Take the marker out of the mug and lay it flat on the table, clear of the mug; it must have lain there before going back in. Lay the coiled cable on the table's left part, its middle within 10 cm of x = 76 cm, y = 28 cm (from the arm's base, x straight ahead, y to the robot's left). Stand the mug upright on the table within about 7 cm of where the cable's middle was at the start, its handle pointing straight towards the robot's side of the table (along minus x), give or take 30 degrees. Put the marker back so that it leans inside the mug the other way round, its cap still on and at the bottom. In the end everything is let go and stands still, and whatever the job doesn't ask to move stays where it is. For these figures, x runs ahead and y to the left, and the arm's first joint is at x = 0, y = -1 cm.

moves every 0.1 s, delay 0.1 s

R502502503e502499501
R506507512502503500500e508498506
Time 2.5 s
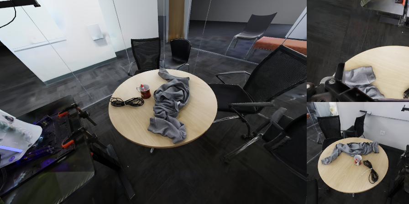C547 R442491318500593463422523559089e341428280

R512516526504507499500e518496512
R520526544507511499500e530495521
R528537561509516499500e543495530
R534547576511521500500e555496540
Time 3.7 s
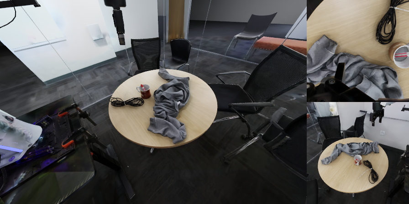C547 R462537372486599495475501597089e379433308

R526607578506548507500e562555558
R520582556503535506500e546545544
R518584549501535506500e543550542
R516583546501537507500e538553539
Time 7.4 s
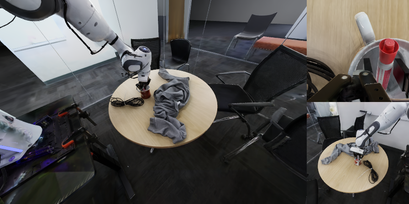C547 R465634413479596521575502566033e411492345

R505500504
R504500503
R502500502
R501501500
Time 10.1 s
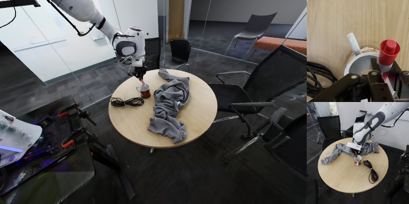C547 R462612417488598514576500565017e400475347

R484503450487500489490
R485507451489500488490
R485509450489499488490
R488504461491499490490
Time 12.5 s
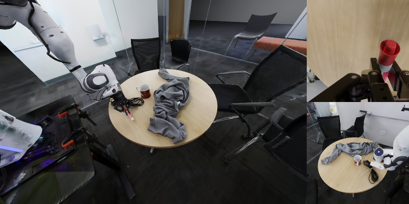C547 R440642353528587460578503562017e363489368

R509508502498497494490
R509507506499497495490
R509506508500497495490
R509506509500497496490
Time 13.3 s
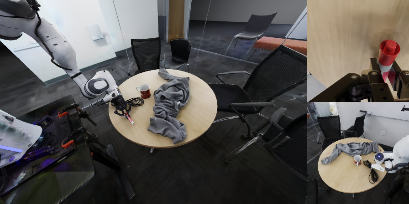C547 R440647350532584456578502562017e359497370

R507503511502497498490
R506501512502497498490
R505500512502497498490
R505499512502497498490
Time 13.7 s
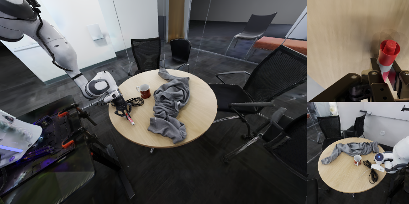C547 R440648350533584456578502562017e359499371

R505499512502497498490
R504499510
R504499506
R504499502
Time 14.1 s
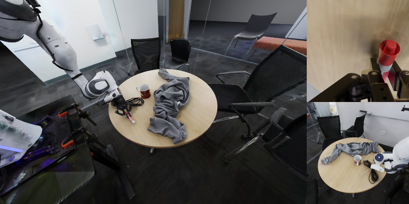C547 R441648352534584458577500564017e359499371

R503499500
R502499499
hold
hold
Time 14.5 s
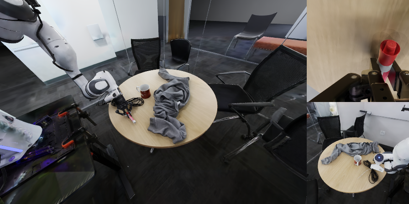C547 R442648353536584458577499564017e358500371

hold
hold
R499500500500500501522
R499500500500500501522
R499500500500500501522
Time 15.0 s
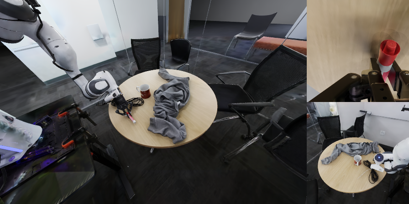C547 R442648353536584458577499564021e358500371

R499500500500500501513
hold
hold
hold
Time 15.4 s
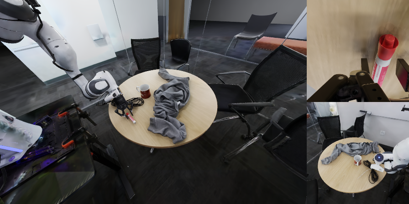C547 R442648353536584458576500564039e358500371

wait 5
R499497501501499501500
R499494501502497501500
R497484503506492502500
R496475503509487503500
R492466501511483506500
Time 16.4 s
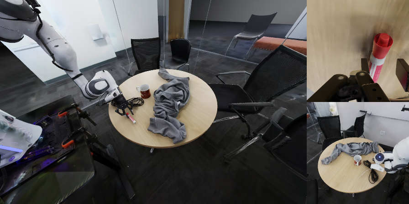C547 R443647354538585462573498568039e359498370

R488459501512480508500
R484457505513479509523
R482457509513478510523
R479461516513478511521
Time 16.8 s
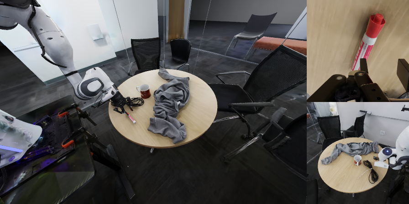C547 R444638356540590480557492582046e367487367

R477465522513478512511
R476468528513478512500
R476471531512478512500
R476473530511478512500
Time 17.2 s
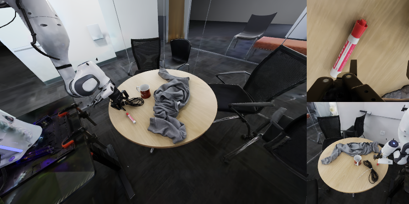C547 R440629365532595503536485592062e382473357

R477476527510480511500
R480480522508484510500
R481484517506487509500
R482488513504489508500
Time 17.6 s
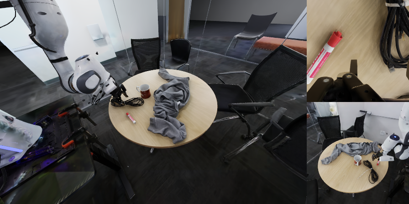C547 R437623373521596518521478595062e393465347

R482492509502491507500
R483495507501492506500
R485497505500493505500
R486499504499495505500
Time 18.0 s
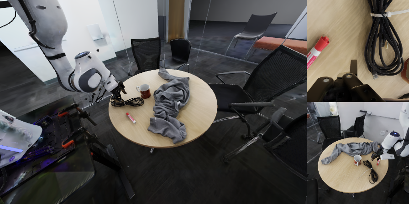C547 R435620377516596524514474595062e398462340

R487500503498495505500
R488500504498495505500
R489501503498496504500
R490502500498497503500
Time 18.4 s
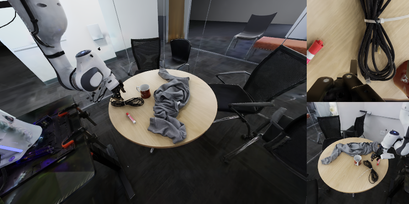C547 R434618379512596526510473596062e401461336

R490503498498498503500
R489504497497499503500
R489505497497499503500
R490505496497499502500
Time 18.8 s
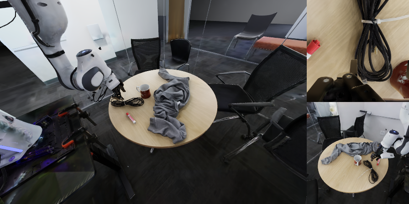C547 R434618380511596527509472596062e402461334

R491503497497500502500
R494502498
R495501499
R497500500
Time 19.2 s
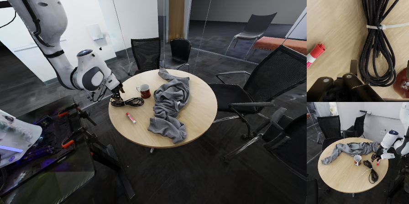C547 R432619379509597524508475596062e402461334

hold
hold
hold
hold
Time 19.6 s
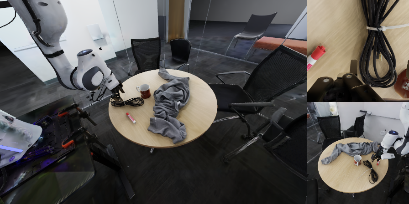C547 R432619379508597524509475596062e402461334

hold
hold
hold
R501500498
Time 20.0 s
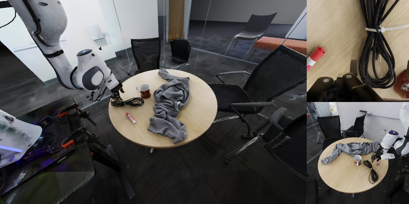C547 R431619379508597524509475596062e402461335

R501500499
R501500499
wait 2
R500506502
R499512504500499500500
R499526508501498500500
R499541512501497500500
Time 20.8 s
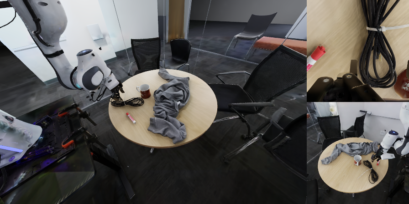C547 R431620379508597524509476597062e402461335

R501544514
R504549517502498499500
R505550519503498499500
R507551519503498498500
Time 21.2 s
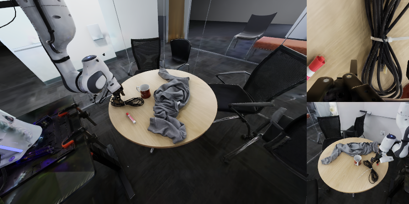C547 R430628381507597522508478597062e403468340

R508551519503498498500
R508546517504498498500
R508541515504498498500
R507531511504498499500
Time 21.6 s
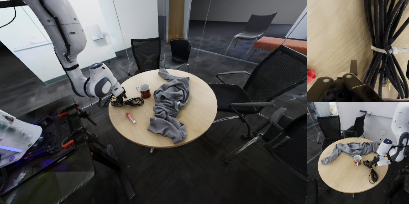C547 R430639384507597522507478597062e405478345

R506522508503498499500
R504515507503499499500
R503510506504499499500
R502509505503499499460
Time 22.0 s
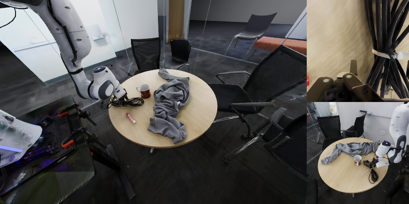C547 R432643385507597522507478597062e406483347

R502509505503499499460
R501509504503499499460
R500509502502499500460
R499511497500500500461
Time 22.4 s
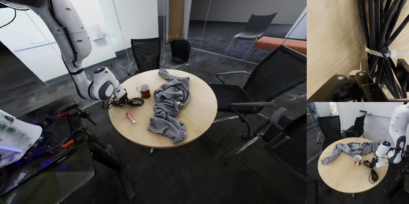C547 R432643387508596525506475597038e406484347

R499511496500500501464
R498512496499500501468
R498512495499499501472
R497512495499499501473
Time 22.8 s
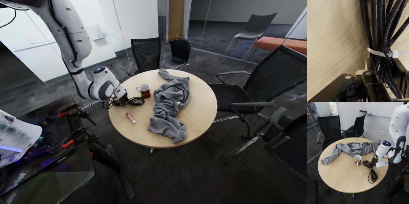C547 R433643388509596526506474596027e406483347

R497512495499499501473
R497512495499500501474
R497512495
R497512495
R497512495
R497512495
R497505495
R497498495
R497478495499502501490
R497458495499503501490
R497435495499504501490
R496417494498505501490
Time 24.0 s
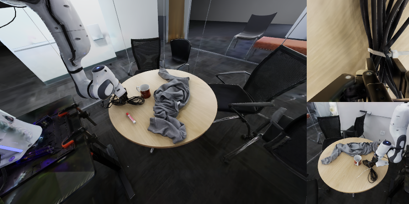C547 R433639388510596526506473596027e405480346

R494430491498505502490
R492431493498505502490
R492434496498506503490
R495447510498506503490
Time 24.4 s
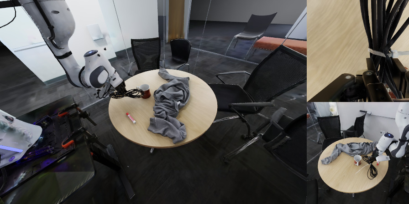C547 R435621390511596526509473596027e401464339

R500457522498506502490
R503468527498505502490
R506481535499505502490
R510490540499505502490
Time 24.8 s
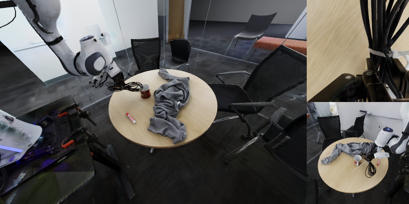C547 R435609397511596525512474596027e398456333

R514495544499506501490
R513499537499505501490
R513502540499505501490
R512505543499505501490
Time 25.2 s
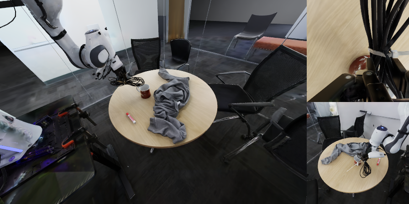C547 R438606407512596524515474595027e397456335

R513505548499505501490
R511504542500504501490
R511505543500504501490
R512506544500505501490
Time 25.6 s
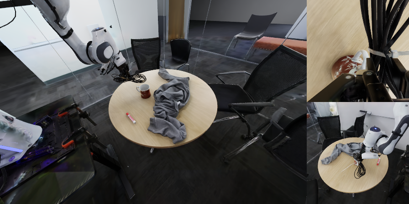C547 R441606420512596524517474595027e398461340

R514507548499505501490
R512507542499505501490
R512511543499505501490
R513516544499505502490
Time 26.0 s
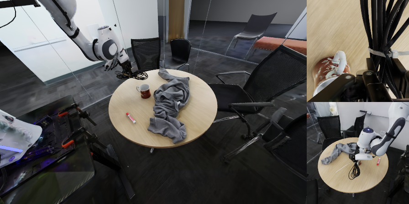C547 R444607431513596524520474595027e398466344

R514520547499505502490
R513518540500505501490
R512526536500504501490
R511534533500504501490
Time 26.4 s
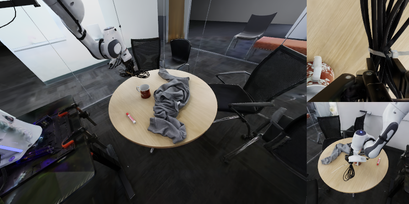C547 R447611443513596523522474594027e399476349

R512541532499504501490
R510535527500504501490
R509540520500504500490
R508544514500503500490
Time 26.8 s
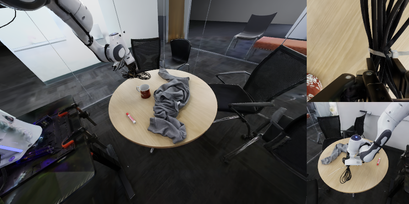C547 R448619449512596523523474594027e400486353

R507548509499503500490
R507541507499503500490
R507538507
R507532506
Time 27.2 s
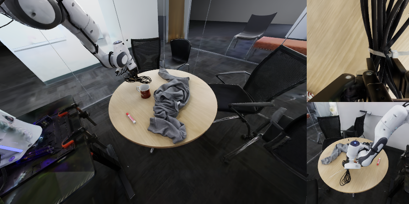C547 R449631450512597523524475594027e400497355

R506528506
R506524505
R505520504
R505517503
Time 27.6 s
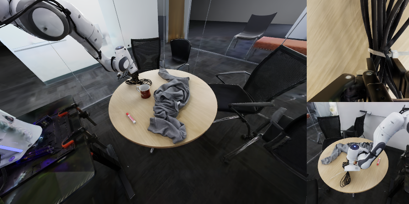C547 R449639451512597523525475594027e400505356

R505514503
R505513502
R505510502
R504511501
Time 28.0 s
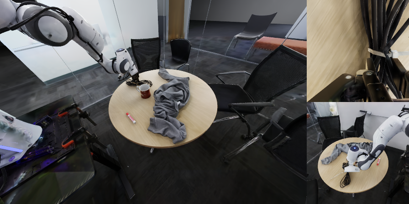C547 R449642452512596523525474593026e400509357

R503514499
R503514498
R502514497
R501514496
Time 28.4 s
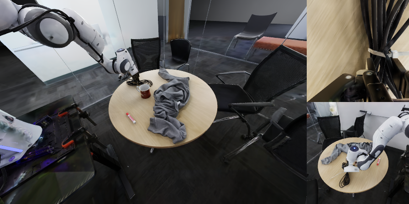C547 R450642453513596524525473593026e399510357

R501514496
R501514495
R500514495
R500514495
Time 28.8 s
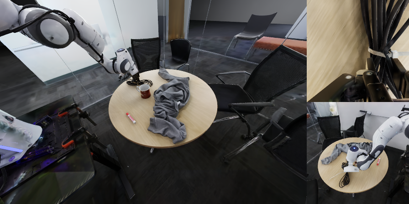C547 R450642453513596524525473593026e399511357

R500514494
R500514494
R500514494498501500527
R500514494498501500527
R500514494498501500527
R501513495498501500518
